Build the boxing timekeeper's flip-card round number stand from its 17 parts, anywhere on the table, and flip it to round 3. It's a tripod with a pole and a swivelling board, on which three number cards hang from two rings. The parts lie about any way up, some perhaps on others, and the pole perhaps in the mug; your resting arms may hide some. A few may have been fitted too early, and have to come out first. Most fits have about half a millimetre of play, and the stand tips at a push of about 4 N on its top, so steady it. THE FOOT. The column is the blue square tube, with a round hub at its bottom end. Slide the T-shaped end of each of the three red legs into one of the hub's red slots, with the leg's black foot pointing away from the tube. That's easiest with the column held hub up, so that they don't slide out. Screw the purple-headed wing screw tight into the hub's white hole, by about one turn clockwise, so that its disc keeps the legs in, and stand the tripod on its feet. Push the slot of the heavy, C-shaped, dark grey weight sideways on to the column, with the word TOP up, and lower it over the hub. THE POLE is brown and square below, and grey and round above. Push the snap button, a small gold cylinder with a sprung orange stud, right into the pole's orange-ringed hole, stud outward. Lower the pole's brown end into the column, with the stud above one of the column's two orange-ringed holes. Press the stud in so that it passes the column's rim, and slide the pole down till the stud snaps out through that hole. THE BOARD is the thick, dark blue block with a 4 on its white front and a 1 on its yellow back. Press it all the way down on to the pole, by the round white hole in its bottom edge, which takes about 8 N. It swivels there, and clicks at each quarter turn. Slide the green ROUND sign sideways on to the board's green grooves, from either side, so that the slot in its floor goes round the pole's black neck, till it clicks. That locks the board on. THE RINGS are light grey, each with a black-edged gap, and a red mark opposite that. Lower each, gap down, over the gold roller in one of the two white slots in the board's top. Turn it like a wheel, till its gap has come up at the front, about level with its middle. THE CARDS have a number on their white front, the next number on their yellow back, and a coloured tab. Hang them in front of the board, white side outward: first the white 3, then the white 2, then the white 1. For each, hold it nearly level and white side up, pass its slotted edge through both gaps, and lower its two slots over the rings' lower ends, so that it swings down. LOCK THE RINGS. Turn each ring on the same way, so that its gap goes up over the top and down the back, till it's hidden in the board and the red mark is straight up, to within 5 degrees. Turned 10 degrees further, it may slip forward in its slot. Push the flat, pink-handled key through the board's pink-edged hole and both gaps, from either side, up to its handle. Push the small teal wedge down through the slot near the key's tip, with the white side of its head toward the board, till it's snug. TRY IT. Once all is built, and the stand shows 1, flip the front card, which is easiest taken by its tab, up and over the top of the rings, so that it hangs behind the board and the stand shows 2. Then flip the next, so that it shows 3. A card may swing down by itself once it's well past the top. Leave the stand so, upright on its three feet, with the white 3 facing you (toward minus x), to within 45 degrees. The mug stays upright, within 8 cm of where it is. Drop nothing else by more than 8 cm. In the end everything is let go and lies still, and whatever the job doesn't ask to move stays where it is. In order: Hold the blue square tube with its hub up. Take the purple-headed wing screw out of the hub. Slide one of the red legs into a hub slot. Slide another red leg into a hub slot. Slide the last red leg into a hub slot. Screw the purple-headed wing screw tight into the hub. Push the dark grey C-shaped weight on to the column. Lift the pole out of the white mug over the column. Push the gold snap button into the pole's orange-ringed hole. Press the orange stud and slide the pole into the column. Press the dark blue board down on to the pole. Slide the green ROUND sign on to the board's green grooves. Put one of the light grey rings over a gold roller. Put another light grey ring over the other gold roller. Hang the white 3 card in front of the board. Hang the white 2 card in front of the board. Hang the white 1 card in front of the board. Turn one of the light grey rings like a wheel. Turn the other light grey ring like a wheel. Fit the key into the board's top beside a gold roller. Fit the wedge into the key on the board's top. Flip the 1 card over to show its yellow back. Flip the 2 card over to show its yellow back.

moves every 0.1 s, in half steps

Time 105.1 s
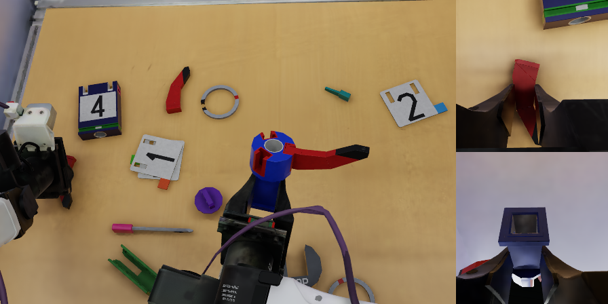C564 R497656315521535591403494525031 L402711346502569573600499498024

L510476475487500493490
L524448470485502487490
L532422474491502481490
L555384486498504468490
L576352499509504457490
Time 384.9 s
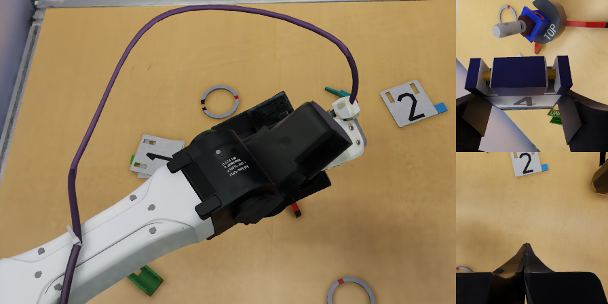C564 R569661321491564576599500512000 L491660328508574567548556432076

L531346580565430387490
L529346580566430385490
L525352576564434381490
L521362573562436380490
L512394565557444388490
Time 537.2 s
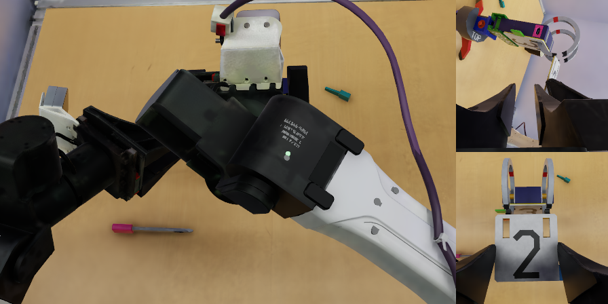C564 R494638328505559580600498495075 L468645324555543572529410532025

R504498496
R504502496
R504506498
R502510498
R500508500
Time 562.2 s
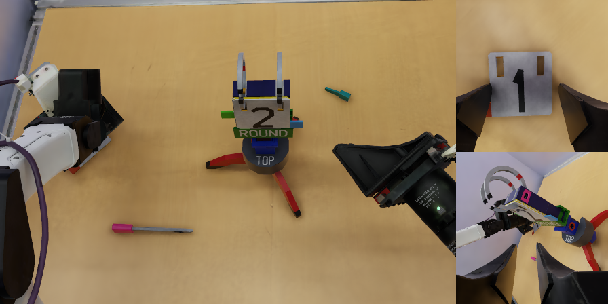C564 R522651324444498583547582533025 L409710363452571551571498571083

L499512488
L499512488
L499512488
L499512488
L499512488
L499512488496498500478
L499512488496498500478
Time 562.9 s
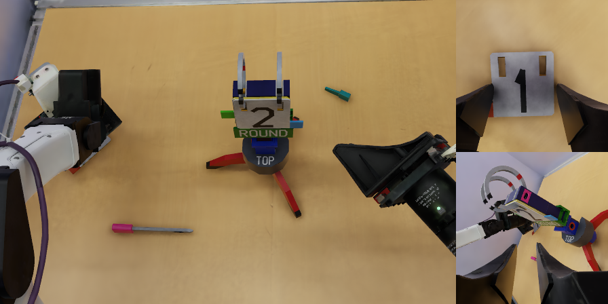C564 R522651324444499583547582533025 L408710362451571550571499571071

L501512490496498498483
L508510493
L508510493
L508510493
L508510493
L508510493
L508510493
L506510494
L506510494
L506510494
L508510493
L506508494
L508510493
L508510493
L506510494
L506510494
L508510493
L508510493
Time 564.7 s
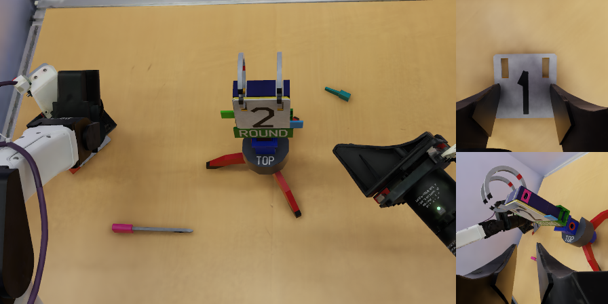C564 R522651324444498583547582533025 L407710362450571550570499571062

L506510494496502498522
L506508494496502498522
L505510492496502498517
L499512484492500501500
L497512482492498501500
L495512482492498503500
L495512482492498503500
L502500472488498503500
L509488459486498501500
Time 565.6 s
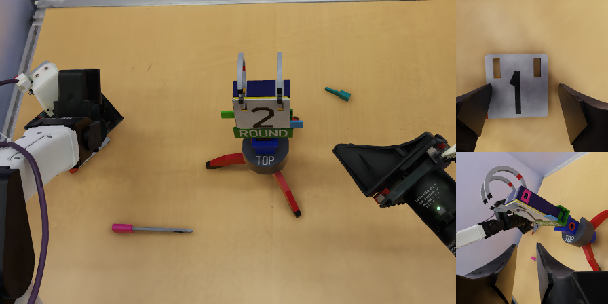C564 R522651324444498583547582533025 L409710364452570552571496570083

L517472455486498501500
L519454451486498501500
L520444465494500502500
L517426491506502504500
L511428507512502505500
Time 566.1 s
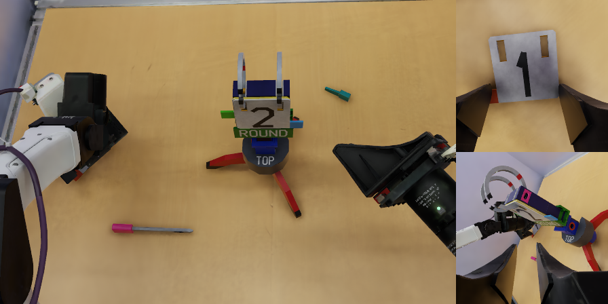C564 R522651324444499583547582533025 L412711355453578542570503571083

L505430520519502507500
L500430528520500507500
L500430530522500506500
L500430530522500506500
L500430530522502506500
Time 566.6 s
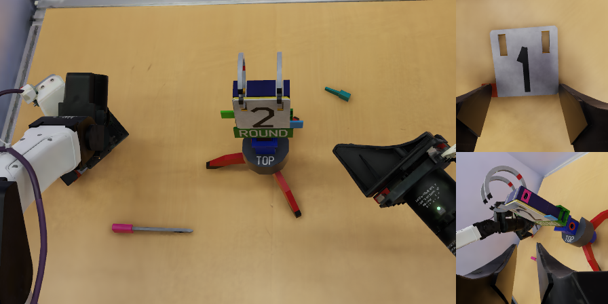C564 R522651324444499583547582533025 L413710354454578542570503571083

L498432530520502507500
L494446526519500507500
L492466523513498507500
L493484517506500506500
L497494512
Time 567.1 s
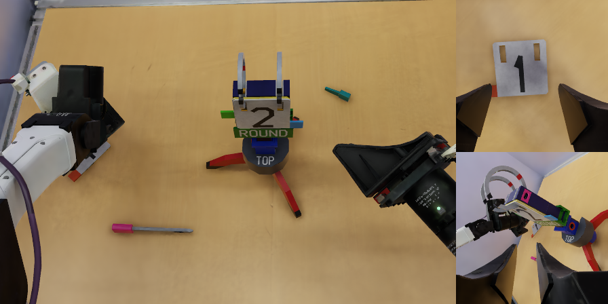C564 R522651324444499583547582533025 L412702357452573548570499571083

L501500508
L500502504
L502506500
L502506500
L502506500
L500506498
L500506498
L500506498
L500506498
L500506498
L503500488498496500500
L504496478498492500500
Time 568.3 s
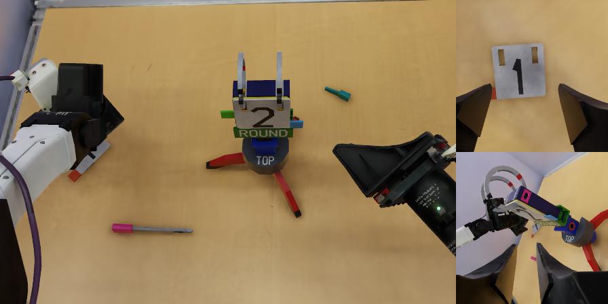C564 R522651324444499583547582533025 L412701358451572550571499571083

L506492472498490500500
L506490468498488500500
L502486470500488500500
L494490476500490500500
L491494483502492498500
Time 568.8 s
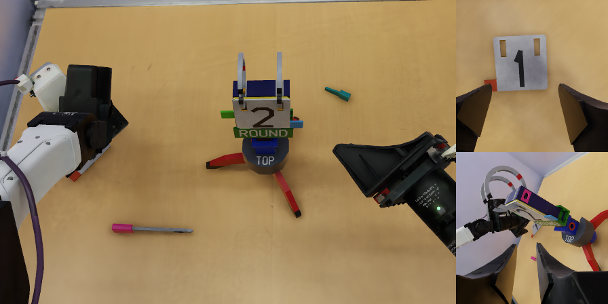C564 R522651324444499583547582533025 L414702355450573547569501573083

L487498487502492498500
L485504489502494498500
L489502489502494498500
L491502489
L491504487
L491504487
L491504487
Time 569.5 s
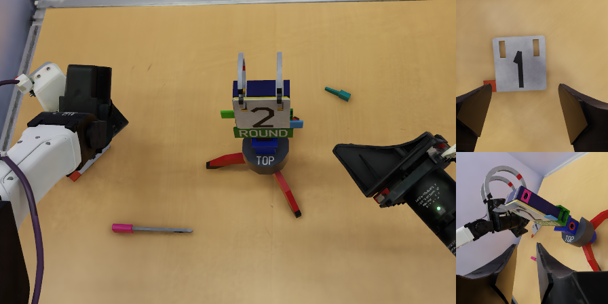C564 R522651324444499583547582533025 L414702356450572547569500573083

L491504487
L491502489
L494496494
L498492498
L500492500
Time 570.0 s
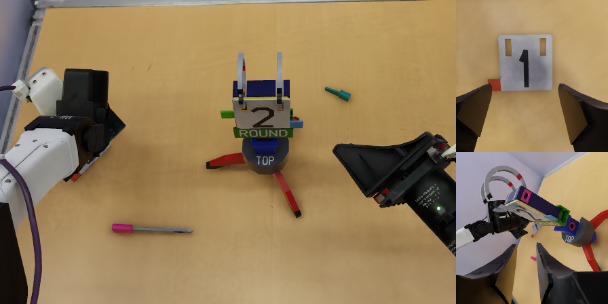C564 R522651324444499583547582533025 L413702354449573546567500574083

hold
hold
hold
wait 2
L493516511502502500500
L485526521504502500500
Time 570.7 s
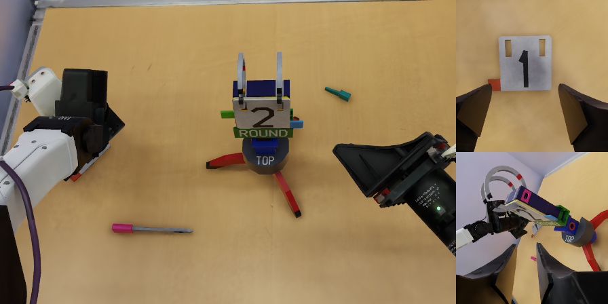C564 R522651324444499583547582533025 L412702354449572547566498575083

L484530523
L488538523
L493544517
L497548510494506500500
L499540508494506500500
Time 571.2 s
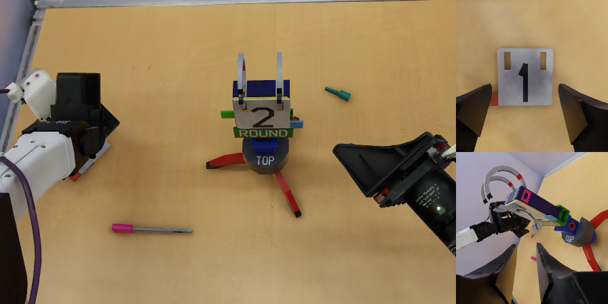C564 R522651324444499583547582533025 L409705357448571548565496576083

L498536506494504500500
L498536504492504501500
L496540500490504501500
L496542498490504501500
L496538498490504501500
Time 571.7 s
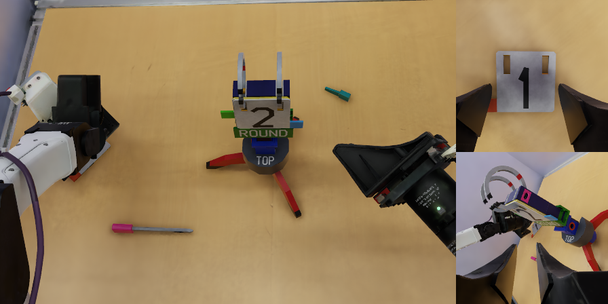C564 R522651324444499583547582533025 L408708358448571548565497576083

L500532498492506501500
L502526500492506501500
L502524500492506501500
L504524500492506499500
L504524500492506499500
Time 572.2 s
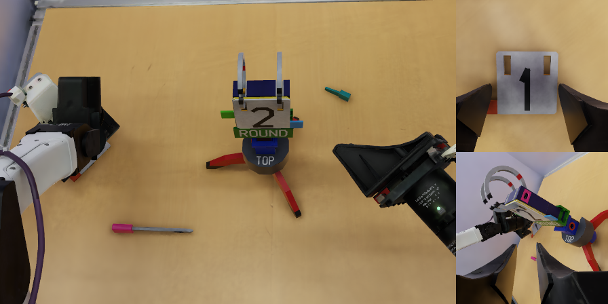C564 R522651324444499583547582533025 L408710357448571547565498576083

L502520500494504498500
L502510502
L502506502
L502506502
L502506500
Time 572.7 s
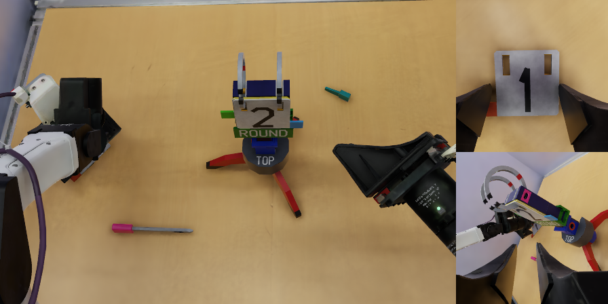C564 R522651324444499583547582533025 L408711357449572547567499574083

L502506500
L502506500
L502506500
L502506500
L502506498
L502506498
L502506498
L502506498500500498478
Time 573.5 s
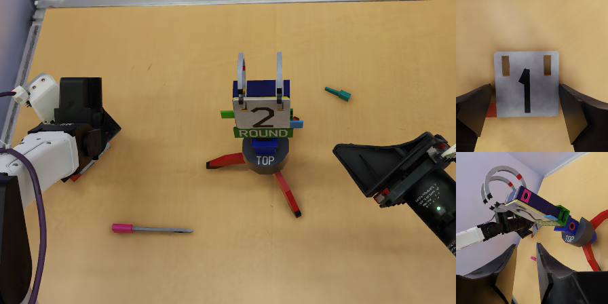C564 R522651324444499583547582533025 L408711358448572547567500574081

L502504498500500498478
L502504498498500498483
L502504496498498498487
L502504496498498498487
L502504496498500498487
L502504496
L502504496
L502504496
L502504496
L502504496
L502504496
L502504496
L502504496
L502504496
L502504496
L502504496
L502504496
L502504496
L503488486494500498490
L502472476488500499490
L512442467486502499490
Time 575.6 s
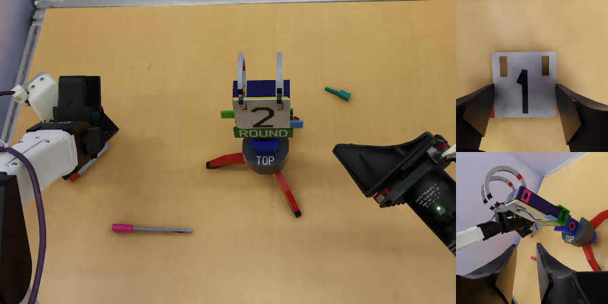C564 R522651324444499583547582533025 L408711357449573545567500575075

L523414460488506501490
L548382447492514503490
L566352441500520504490
L560368466508518505490
L566370463510520505490
